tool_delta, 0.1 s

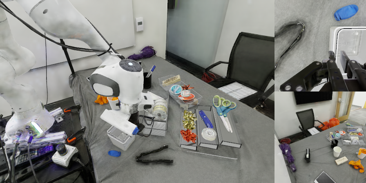R -70 527 440, -10 99 7, -82 -12 56, 17. Camera 628, -4 57 82, 100 7 0

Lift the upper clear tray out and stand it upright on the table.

R500500498500500500483
